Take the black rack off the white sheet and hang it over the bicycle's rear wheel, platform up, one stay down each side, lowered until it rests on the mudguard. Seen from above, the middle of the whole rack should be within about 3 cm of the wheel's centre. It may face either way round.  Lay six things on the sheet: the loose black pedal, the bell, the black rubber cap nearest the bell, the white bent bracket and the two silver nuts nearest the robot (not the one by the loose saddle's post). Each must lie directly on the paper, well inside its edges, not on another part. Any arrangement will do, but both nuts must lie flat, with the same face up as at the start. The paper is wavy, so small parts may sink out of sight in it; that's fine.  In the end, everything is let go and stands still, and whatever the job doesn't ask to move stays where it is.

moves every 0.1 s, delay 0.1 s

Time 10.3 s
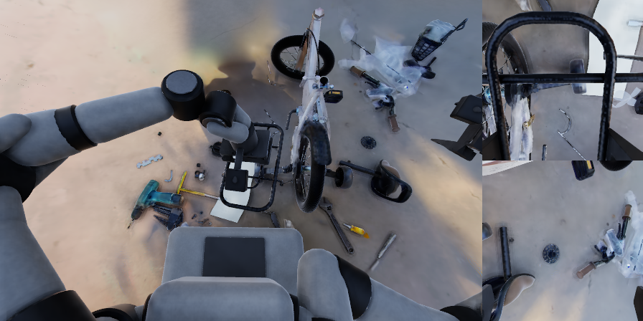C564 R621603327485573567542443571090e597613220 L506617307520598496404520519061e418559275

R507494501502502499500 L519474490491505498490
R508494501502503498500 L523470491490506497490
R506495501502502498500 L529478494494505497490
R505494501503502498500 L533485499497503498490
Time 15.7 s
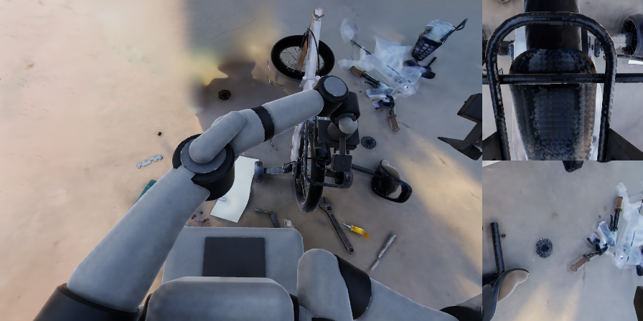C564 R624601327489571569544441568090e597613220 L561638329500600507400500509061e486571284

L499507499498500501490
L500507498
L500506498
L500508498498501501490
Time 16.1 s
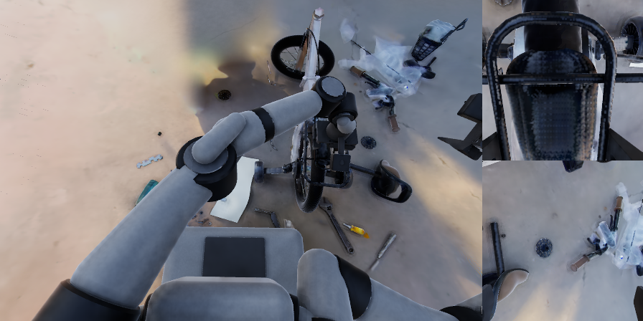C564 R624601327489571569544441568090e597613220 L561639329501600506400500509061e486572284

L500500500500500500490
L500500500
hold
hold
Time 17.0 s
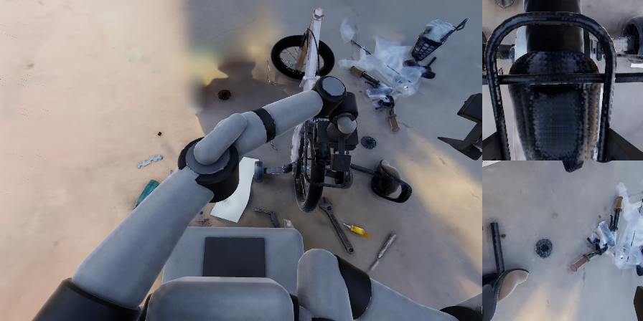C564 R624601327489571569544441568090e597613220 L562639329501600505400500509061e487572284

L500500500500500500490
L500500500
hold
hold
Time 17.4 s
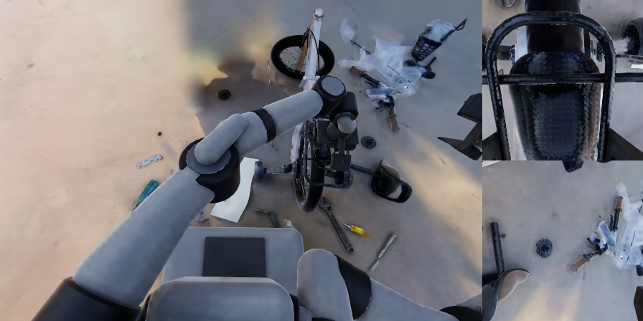C564 R624601327489571569544441568090e597613220 L562639329501600504400500509061e487573284

hold
L500501500500500500515
L500501500500500500515
L500501500500500500514
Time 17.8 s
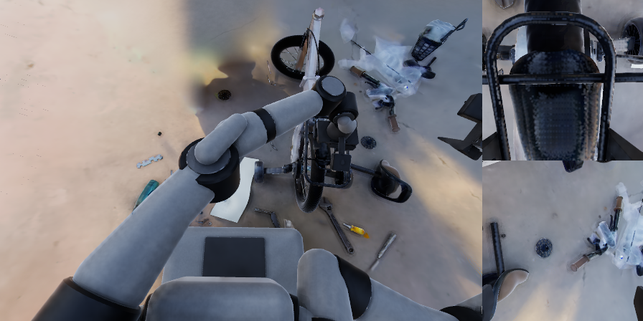C564 R624601327489571569544441568090e597613220 L562639329501600504400501509071e487573284

hold
hold
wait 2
L499493500
L499485500
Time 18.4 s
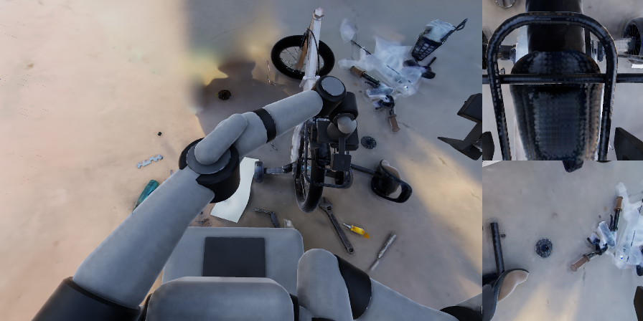C564 R624601327489571569544441568090e597613220 L562639329501600504400501510074e487571284

L496468499
L494456499
L480467498500496500460
L467485495500491500460
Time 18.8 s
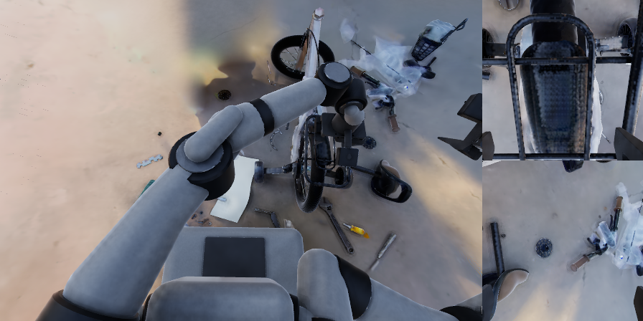C564 R624601327489571569544441568090e597613220 L560626327501600504400501509061e482566284

L462496497501489501469
L462498501501489500490
L464502497501490499500
L463508493500490500500
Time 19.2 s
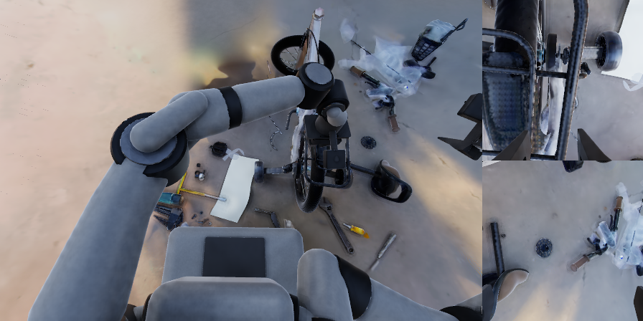C564 R624601327489571569544441568090e597613220 L546628324500600504400500495029e467558284

L476502497500493500500
L476502498500494499500
L472505494500492499500
L463508491500491500500
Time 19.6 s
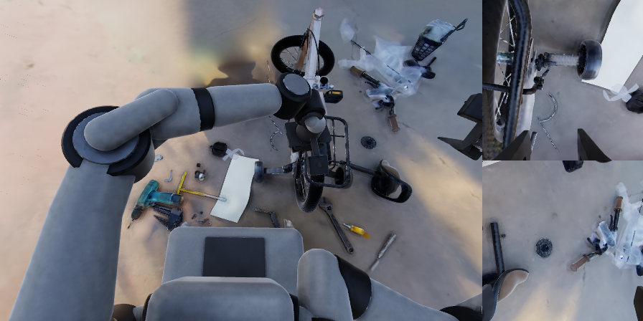C564 R624601327489571569544441568090e597613220 L535631321500600503401500485029e458554283

L476502498501493500500
L477502497501493499500
L473506493500492499500
L463509490499491500500
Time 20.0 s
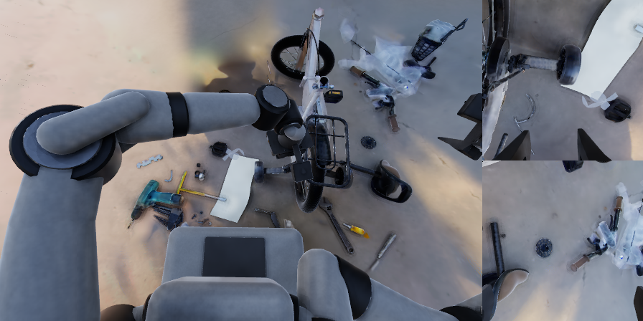C564 R624601327489571569544441568090e597613220 L524634317500600503403500476029e449550279

L476503498500493500500
L477502498501493499500
L474506492500493499500
L464509490499491500500
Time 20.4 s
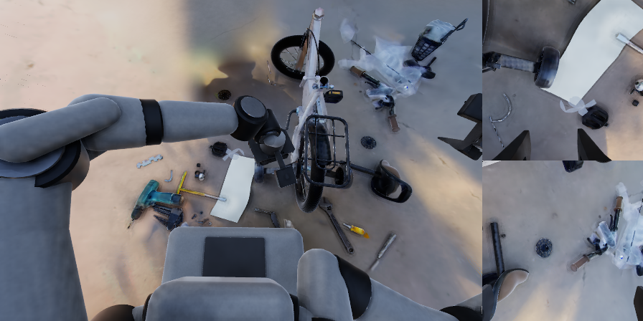C564 R624601327489571569544441568090e597613220 L513637314499600502406500466029e442547276

L476503498501493499500
L478502497501493499500
L474505492500492499500
L465509490499490500500e475499486
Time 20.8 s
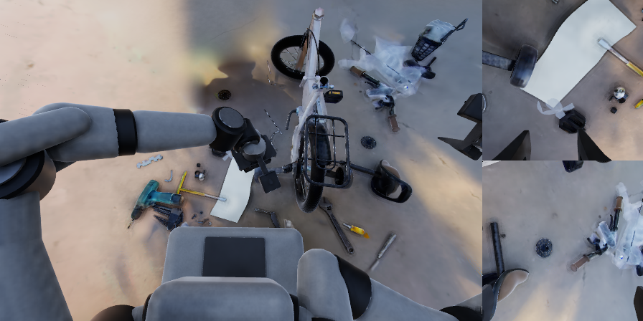C564 R624601327489571569544441568090e597613220 L503640312499600502410500457029e435545271

L476503498501493500500e481501491
L478504496501494499500
L472508492500493499500
L463510490499491500500
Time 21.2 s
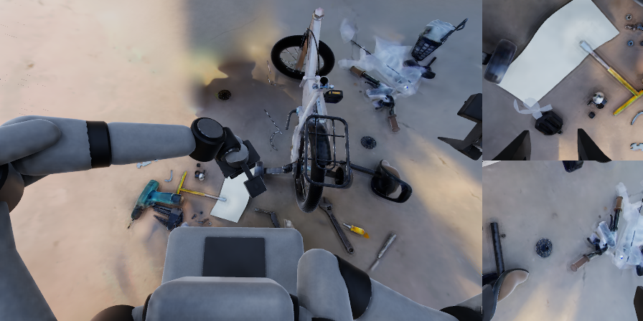C564 R624601327489571569544441568090e597613220 L492643308499600501415500448029e428545267

L477503499501493500500
L478503498502493500500
L474506493501493499500
L464509491500491500500
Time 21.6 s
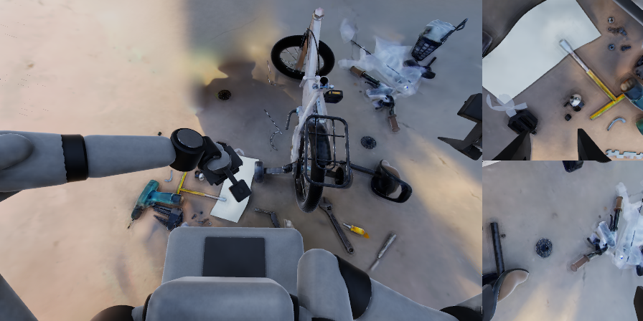C564 R624601327489571569544441568090e597613220 L481646305499600501421500439029e422545262

L476503499501494500500
L479504498501494499500
L475509493501492499500
L465514491500490500500
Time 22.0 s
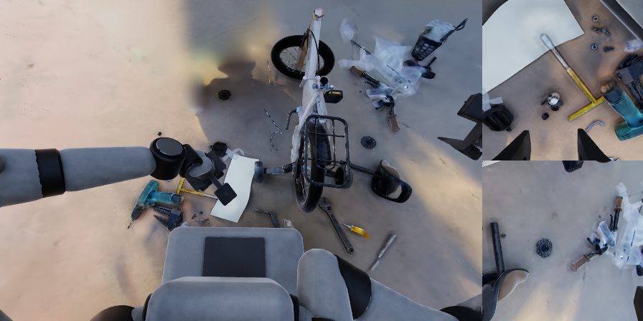C564 R624601327489571569544441568090e597613220 L470650303500600501428500431029e417545256

L477507497501493500500
L483510499501493500500e488508495
L481519496501491500500e486512498
L475527492500489499500
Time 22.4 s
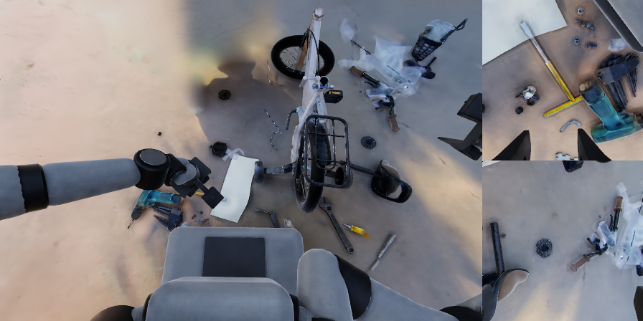C564 R624601327489571569544441568090e597613220 L461655302499600502436501423029e412547253

L483518494499493499500
L490520497499493499500
L492527500501491499500
L489536498500489500500
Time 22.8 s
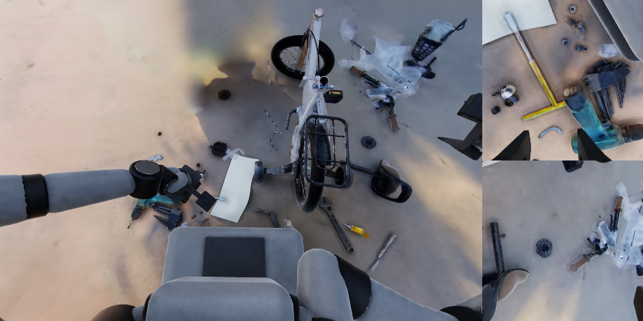C564 R624601327489571569544441568090e597613220 L456662300500600502445501417029e409551254

L493525495498493500500e491520511
L498525497498494500500e492524513
L500530501500492499500
L500540498499491499500
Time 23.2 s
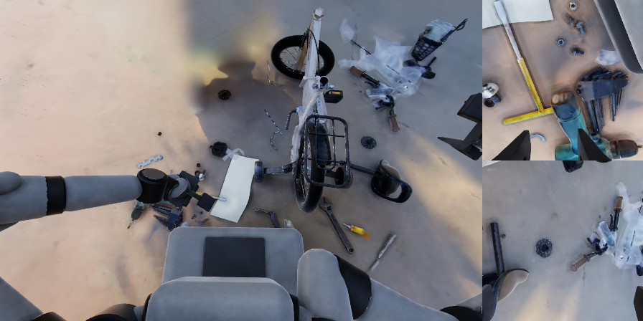C564 R624601327489571569544441568090e597613220 L453675300499600501456501410029e407560260

L501527498499494499500
L504525500499494499500
L503529502500492499500
L502539500500491500500
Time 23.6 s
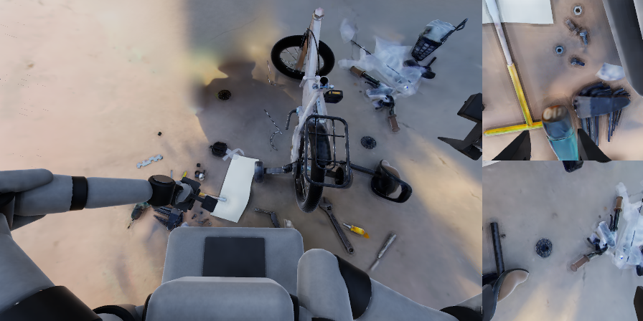C564 R624601327489571569544441568090e597613220 L452687300500600501466501406029e407570267

L502526497499494500500
L504525499499494499500
L504530503500492499500
L502539500500491499500
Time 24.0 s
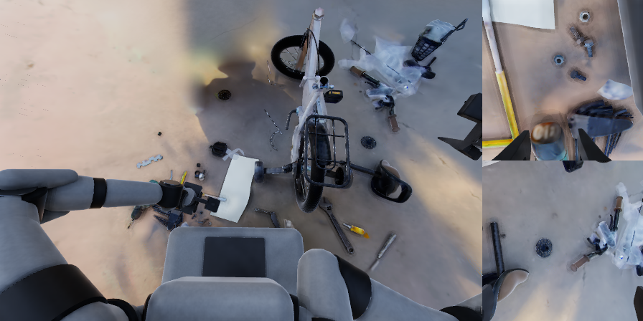C564 R624601327489571569544441568090e597613220 L452698300499600501475501403029e408580272

L503527496499494499500e499528504
L503525499499494499500
L502531502500491500500
L499537500499490500500
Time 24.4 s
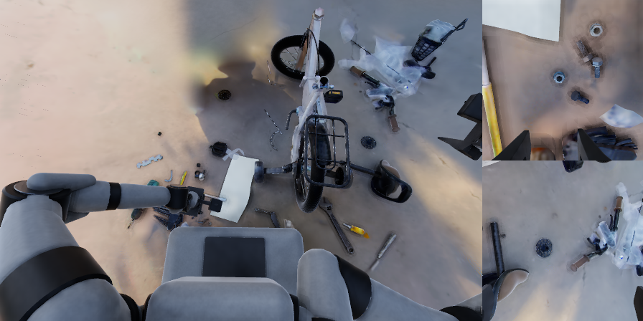C564 R624601327489571569544441568090e597613220 L452710300499600501486501401029e408591274

L503527495498493499500
L504521499500497499500
L503518502
L502519501
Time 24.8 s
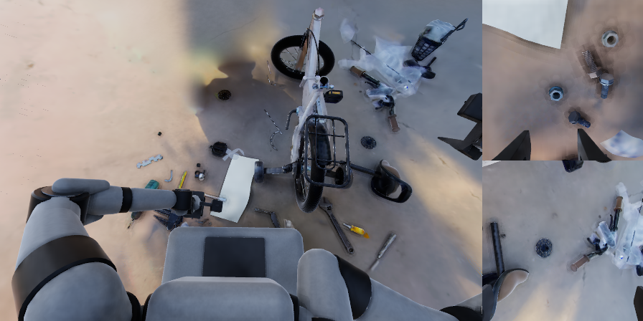C564 R624601327489571569544441568090e597613220 L452720299499600499492499400029e410600275

L504515501
L504512503
L504509504
L503508503
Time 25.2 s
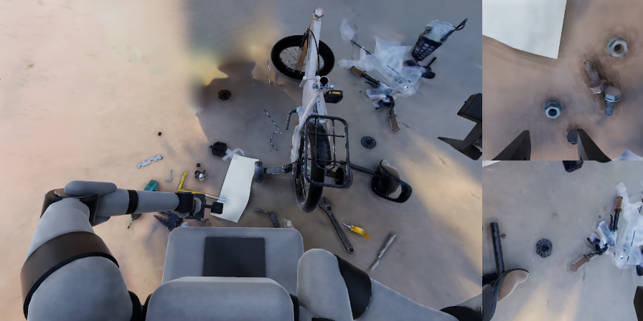C564 R624601327489571569544441568090e597613220 L452725298499600499492499400029e411605275

L503506503
L503505504
L503505504
L503506504
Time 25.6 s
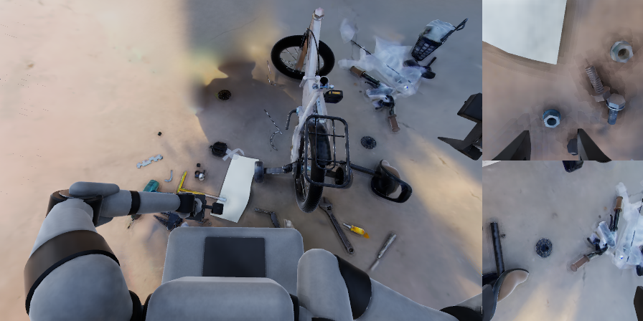C564 R624601327489571569544441568090e597613220 L452727298499600499492499400029e412606275

L503505503
L503503503
L503501503
L503500504
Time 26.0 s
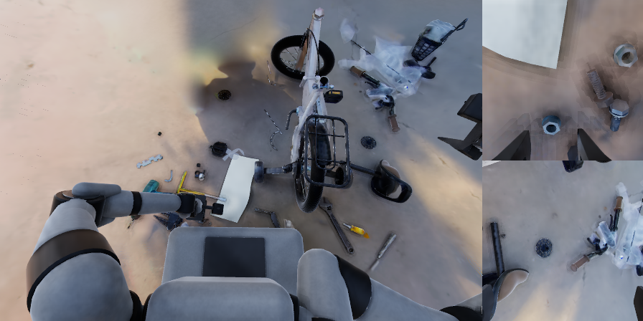C564 R624601327489571569544441568090e597613220 L452728298499600499492499400029e412607275

L502500504
L502500504
L502500502
hold
hold
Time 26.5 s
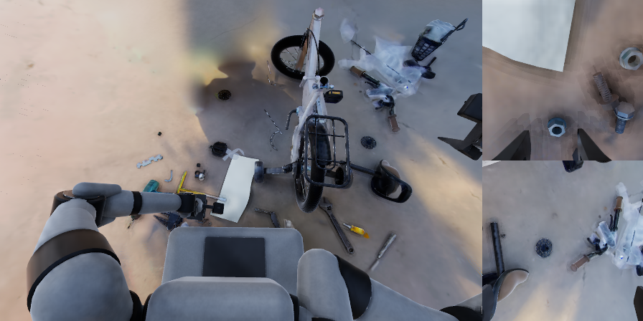C564 R624601327489571569544441568090e597613220 L453728299500600499492499400029e412608275

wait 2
L499503500
L499505500
L498506499
L499505499
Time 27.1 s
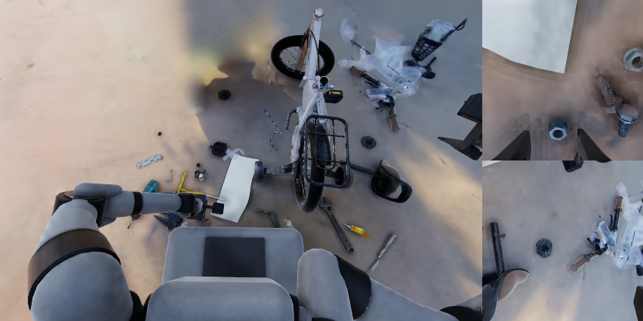C564 R624601327489571569544441568090e597613220 L452730299500600500492500400029e413609275

L499505500
L499505500
L500503500500500500480
L501501500500500500480
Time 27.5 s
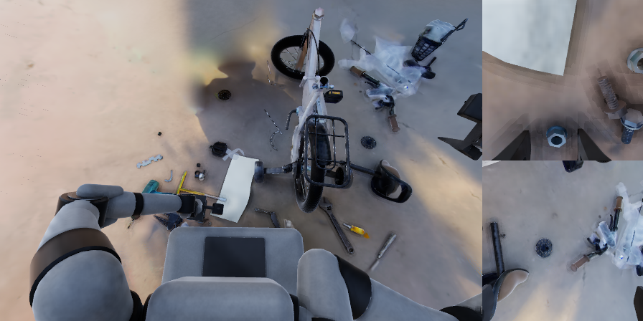C564 R624601327489571569544441568090e597613220 L452732299500600500492500400020e413610275

L500500500500500500489
hold
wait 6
L500492500
L500484500
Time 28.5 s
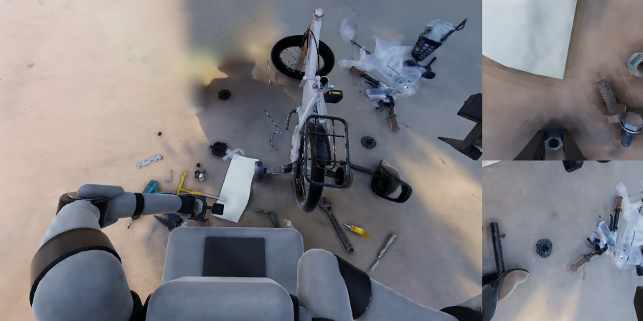C564 R624601327489571569544441568090e597613220 L452731299500600500492500400011e413608275

L506469503
L507461505
L514471508499507500500
L517485508499515501500
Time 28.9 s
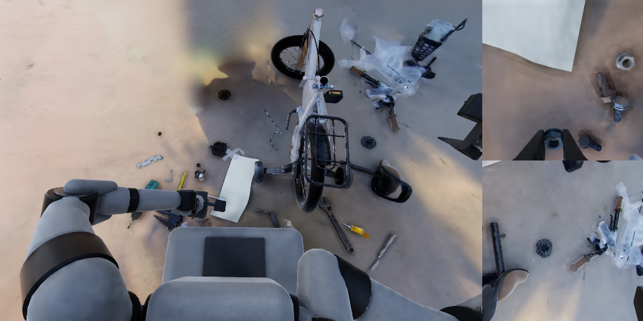C564 R624601327489571569544441568090e597613220 L457719301501600501489501401011e413603277

L521497508499519501500
L529499508499520500500
L531500513500520500500
L532502512500520500500
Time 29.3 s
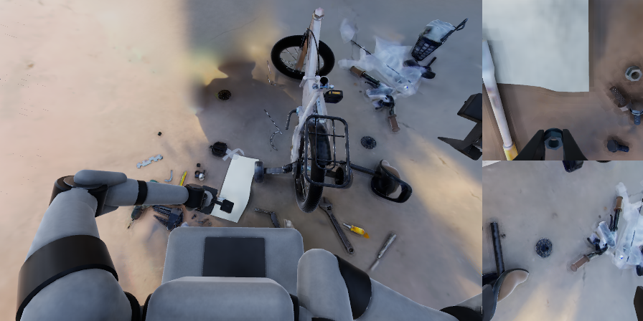C564 R624601327489571569544441568090e597613220 L466719305501600500463500407011e419600281

L532503511500520500500
L531503509500521500500
L527504507499521501500
L524504507499520501500
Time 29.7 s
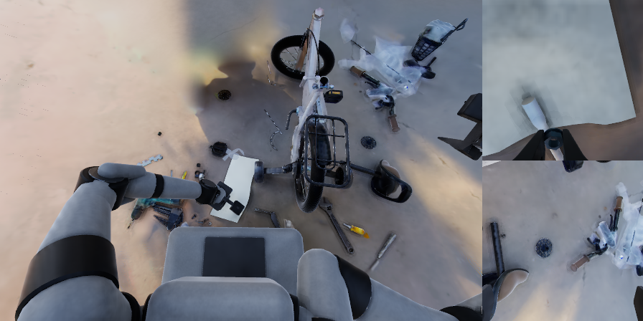C564 R624601327489571569544441568090e597613220 L478720309501600500438500421011e428602286

L524505505500518501500
L524507503500517501500
L517511494500511501500
L510513487499504501500
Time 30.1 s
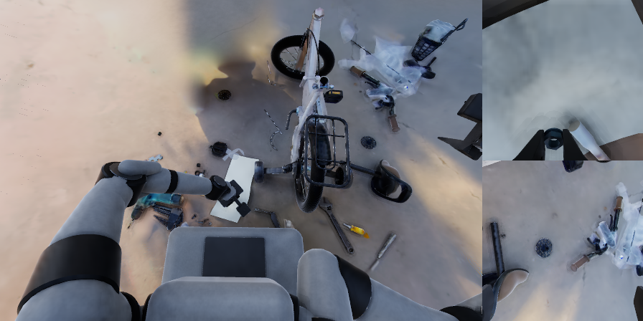C564 R624601327489571569544441568090e597613220 L487723311501600501423501436011e435604288

L504514483e500515497
L502511488e498513497
L501508491
L500506494
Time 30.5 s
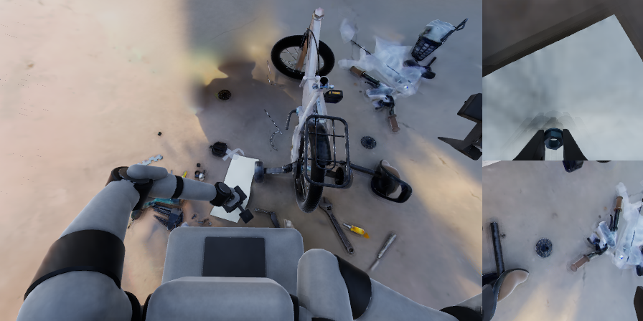C564 R624601327489571569544441568090e597613220 L489727306500600499422500437011e436608287

L501505495
L500505495
L500504496
L501504496
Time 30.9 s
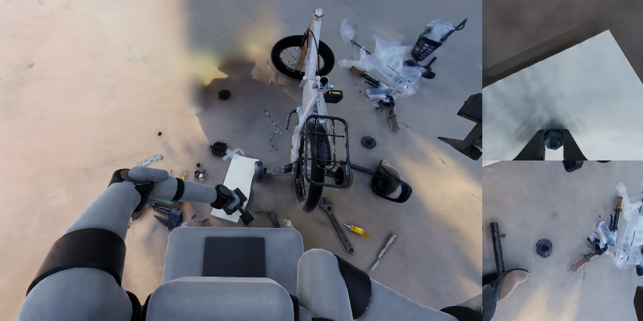C564 R624601327489571569544441568090e597613220 L489729304500600499423499437011e436610287

L501504496
L501504496
L500502497500500500511
L499501499500500500511
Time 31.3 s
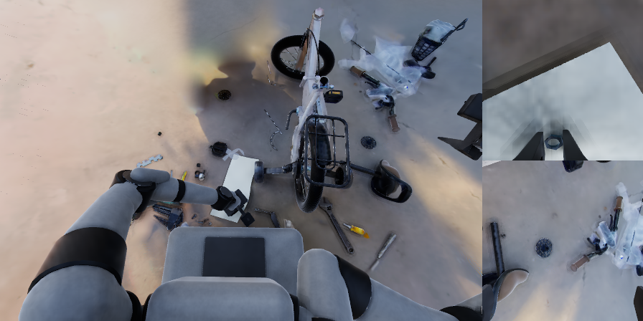C564 R624601327489571569544441568090e597613220 L490730303500600499423500437013e437611287

L498501499500500501508
L498501499
L498501499
hold
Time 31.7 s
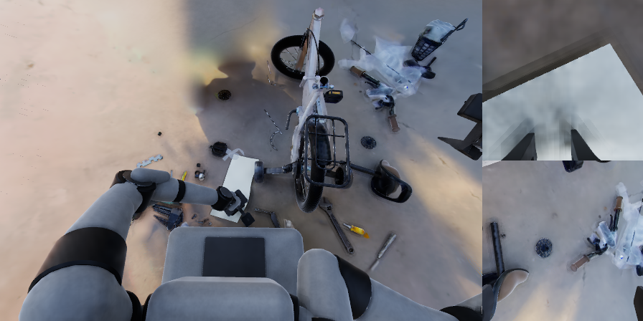C564 R624601327489571569544441568090e597613220 L489730303500600499423500437021e437610287

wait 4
L500492500
L500484500
L492477497498499497509
L480476495496498496509
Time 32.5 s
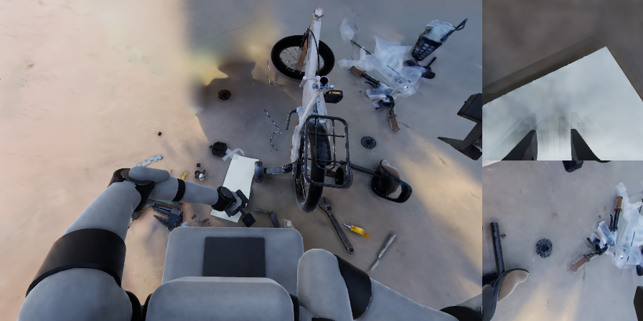C564 R624601327489571569544441567090e597613220 L490725302502600498422500437024e435608287

L474484496492495492506
L500500500500500500500
L500500500500500500500
L522500490498503496500
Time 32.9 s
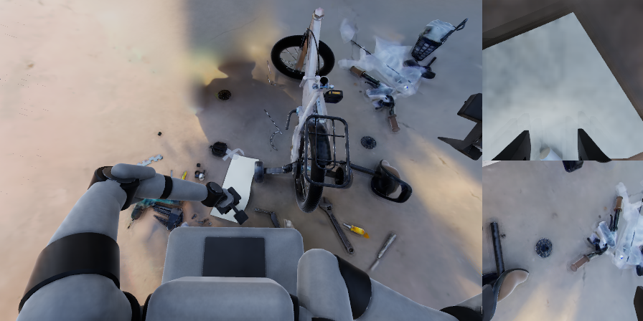C564 R624601327489571569544441567090e597613220 L484725304500600498423499436029e431605286

L517494488496502494500
L501499499
hold
hold
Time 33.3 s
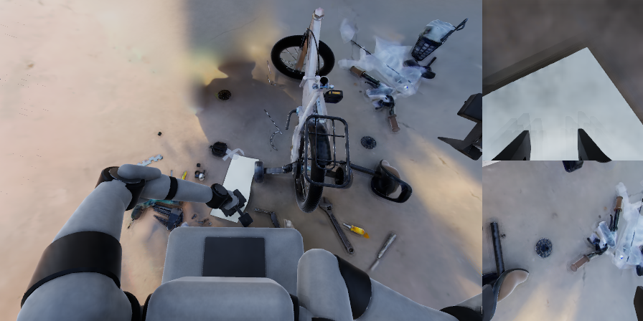C564 R624601327489571569544441567090e597613220 L489724301505600495422501438029e432606287

hold
hold
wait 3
L496496506
L490493512
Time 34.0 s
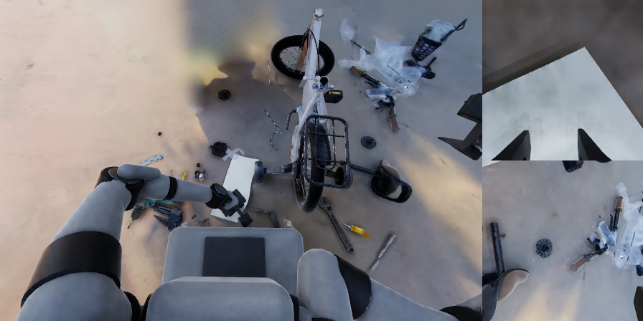C564 R624601327489571569544441567090e597613220 L489724300506600494422500438029e431605286

L481491512497498497500
L475490510494496494500
L472494502490493490500
L472497498489492488500
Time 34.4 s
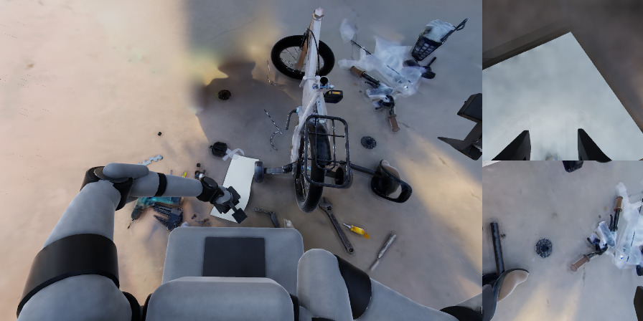C564 R624601327489571569544441567090e597613220 L482720302516598485424502435029e425603284

L474499494488492488500
L476501488486492488500
L477500489486492487500
L476500488486493487500
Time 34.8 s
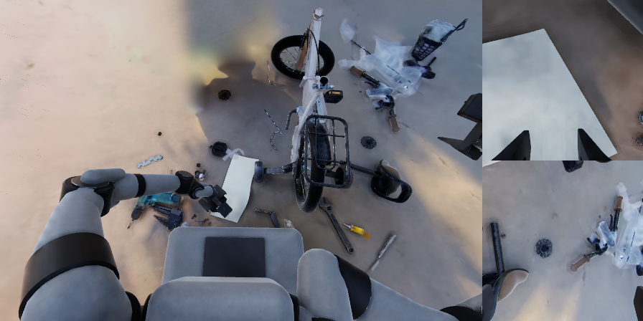C564 R624601327489571569544441567090e597613220 L475718299537588470432504427029e417604280

L477503486486493488500
L481506486486493488500
L487511484491496493500
L491515483496499498500
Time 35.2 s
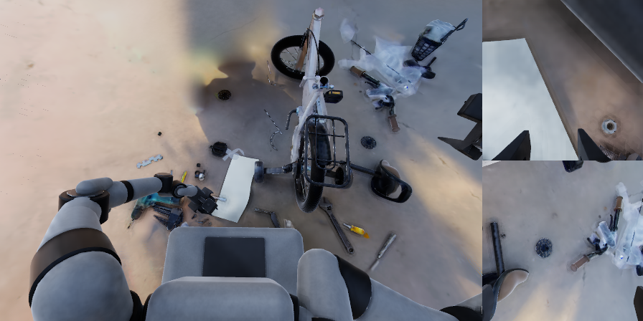C564 R624601327489571569544441567090e597613220 L468719296552576461439502421029e414609277

L496514486
L497511489
L497509492499500500500
L498507494
